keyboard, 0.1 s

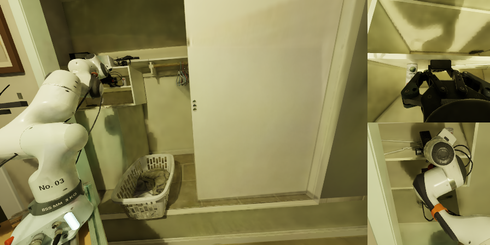R -709 -169 1225, -12 50 86, -99 -1 -13, 53. Camera 861, -2 23 97, 100 8 0

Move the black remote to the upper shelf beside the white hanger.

> x39
